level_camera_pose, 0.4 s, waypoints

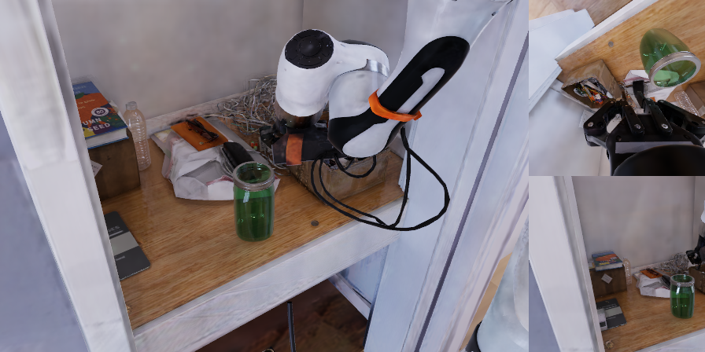R 58 551 828, -2 86 52, -99 5 -13, 31. Camera 756, 0 60 80, 100 0 0
R515638457498586552401505487031

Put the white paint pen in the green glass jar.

R544646487493599516411501455030
